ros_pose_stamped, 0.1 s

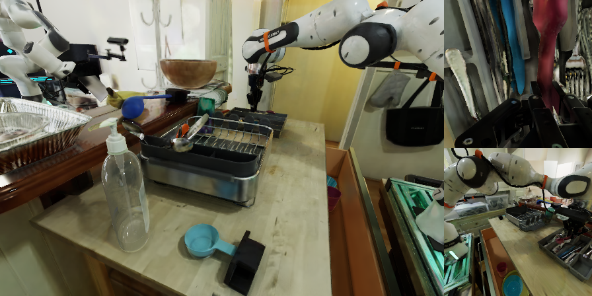R 666 -398 89, -2 1 -100, 13 99 1, 19. Camera 383 616 387, 36 -82 -45, -91 -42 3
pose: {position: {x: 0.6658, y: -0.3982, z: 0.0894}, orientation: {x: -0.063, y: -0.998, z: -0.003, w: 0.010}}
gripper: {position: 0.0188}

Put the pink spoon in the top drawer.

pose: {position: {x: 0.6532, y: -0.3905, z: 0.0998}, orientation: {x: -0.076, y: -0.997, z: -0.006, w: 0.024}}
gripper: {position: 0.0002}
